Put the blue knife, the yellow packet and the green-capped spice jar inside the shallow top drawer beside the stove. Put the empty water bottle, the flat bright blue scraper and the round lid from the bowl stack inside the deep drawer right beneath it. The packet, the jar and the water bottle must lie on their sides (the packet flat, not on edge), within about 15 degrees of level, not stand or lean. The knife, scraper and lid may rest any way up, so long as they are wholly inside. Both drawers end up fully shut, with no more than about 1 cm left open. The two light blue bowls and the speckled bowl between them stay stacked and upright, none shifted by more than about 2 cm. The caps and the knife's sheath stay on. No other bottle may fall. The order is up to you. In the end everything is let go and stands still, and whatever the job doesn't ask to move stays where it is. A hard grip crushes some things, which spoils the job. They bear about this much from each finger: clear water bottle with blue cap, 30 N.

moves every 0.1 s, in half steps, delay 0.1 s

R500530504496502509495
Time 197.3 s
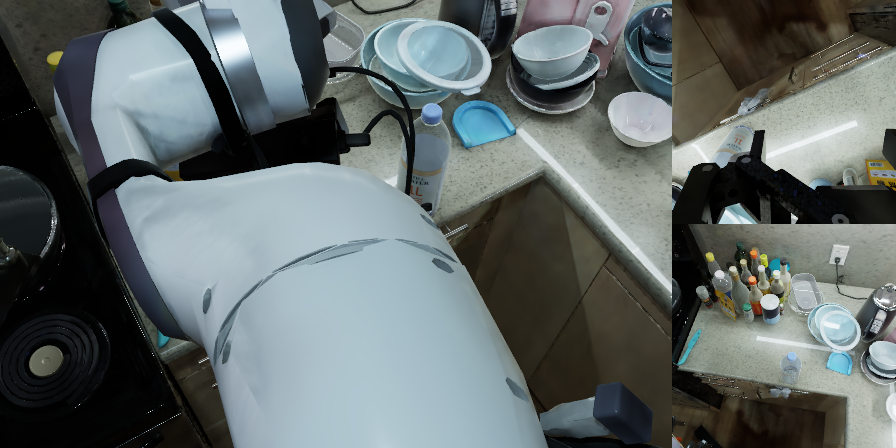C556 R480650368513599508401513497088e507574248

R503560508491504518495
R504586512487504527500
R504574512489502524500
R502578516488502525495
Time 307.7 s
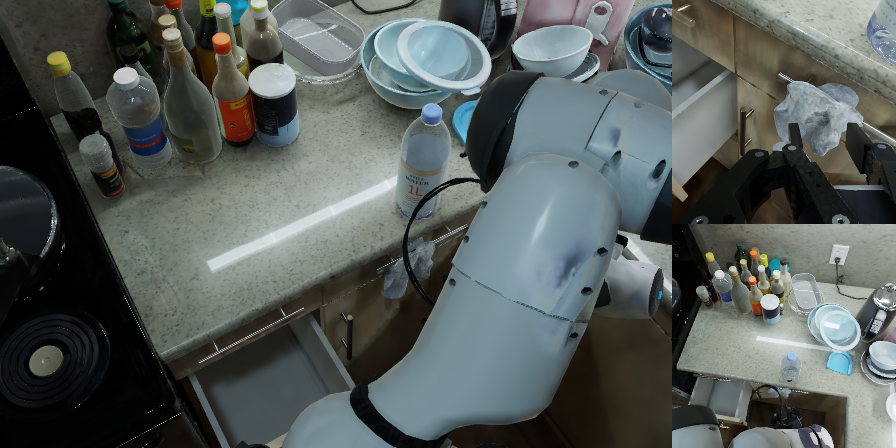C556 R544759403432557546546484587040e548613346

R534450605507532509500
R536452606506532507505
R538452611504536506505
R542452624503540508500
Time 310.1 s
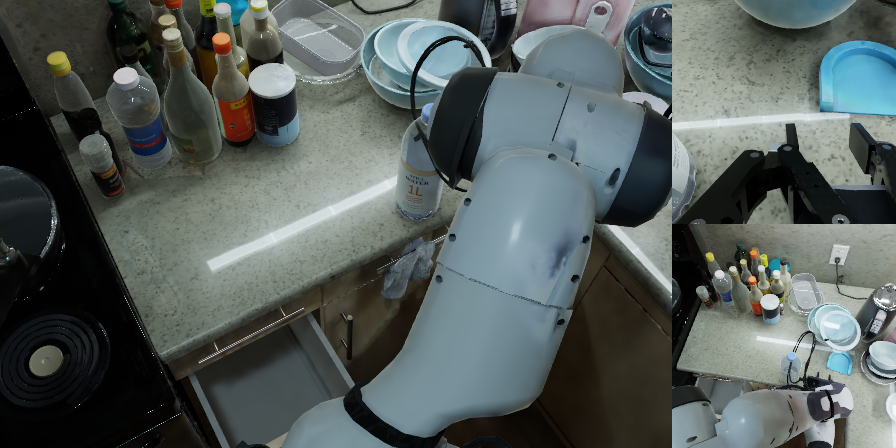C556 R561747456467560573591500541045e541616351

R508484546506512502500
R506486541507510503500
R505486536507508503500
R505486536507508503500
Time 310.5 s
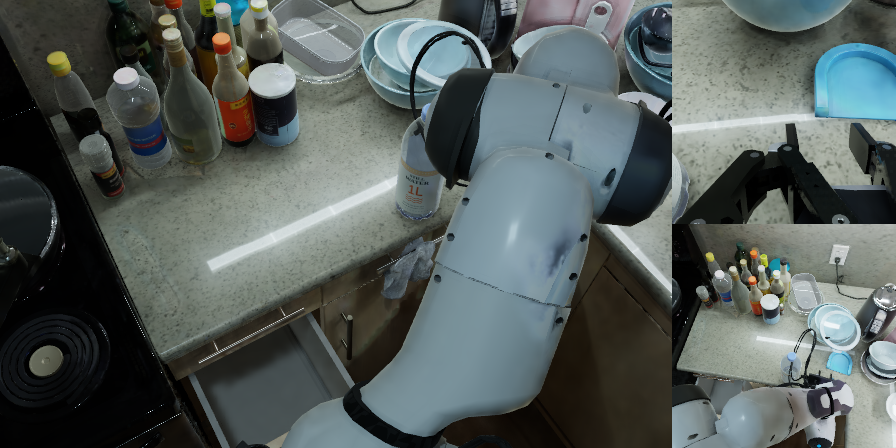C556 R561747458469560573592500539045e540617352

R506484534507508503500
R506486530506506502500
R505492519504504501500
R507496509
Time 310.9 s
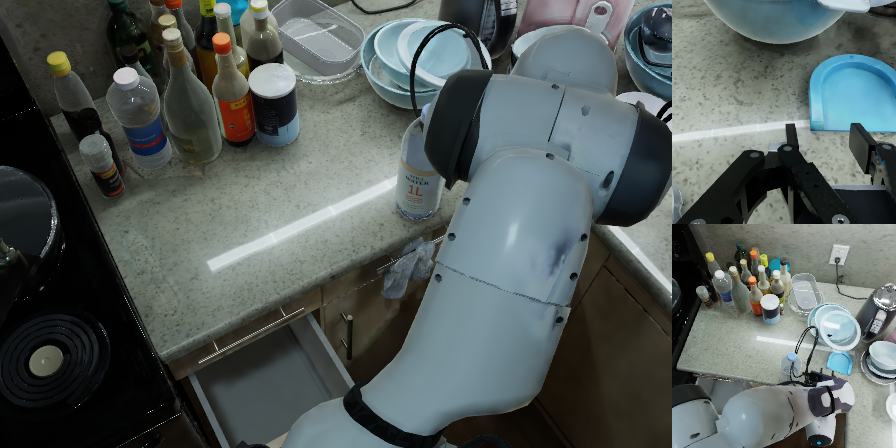C556 R561745461470558575593500537045e541617352

R506500502
R504500500
hold
hold
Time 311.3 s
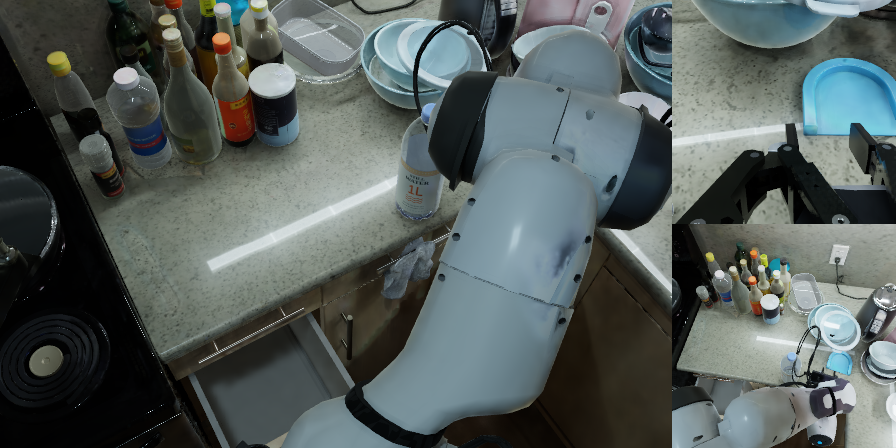C556 R563745462471558576593501535045e541618352

R494498498
R496498499
hold
hold
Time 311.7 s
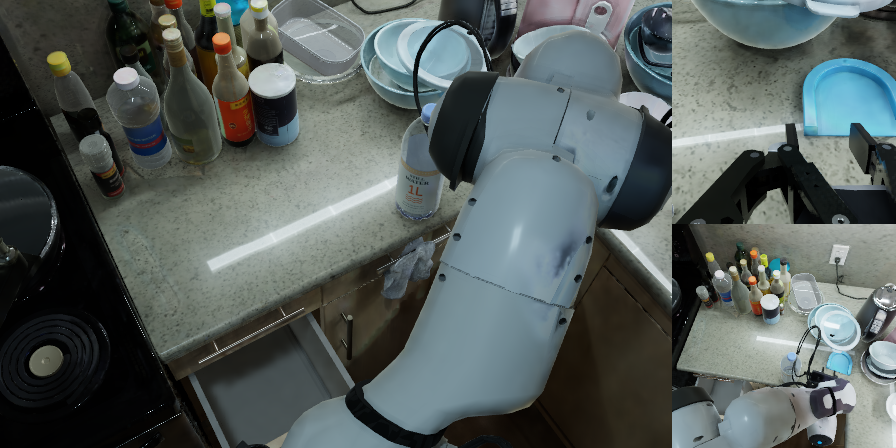C556 R562745462470557576593501536045e541619352

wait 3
R491510513501500498500
R485520527501502498500
R484528537
R484532541
R487534540501504498500
R493530536500506500500
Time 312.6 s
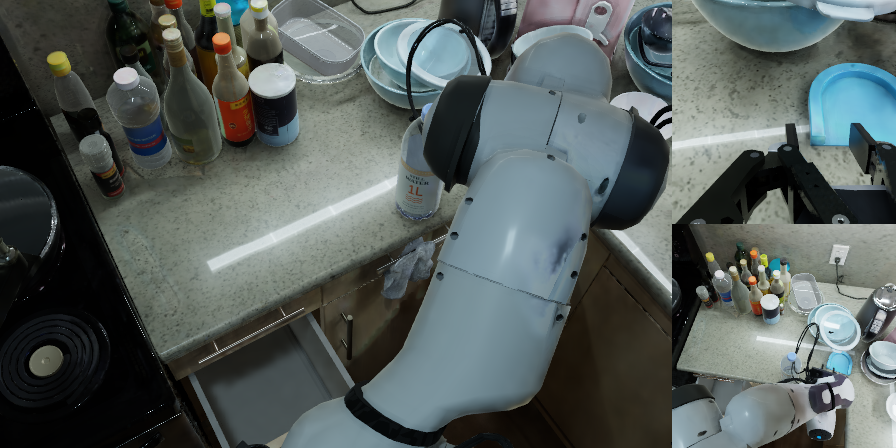C556 R560747466470557576593500536045e540621354

R497526531500506500500
R500522528500506500500
R501520526
R499518525
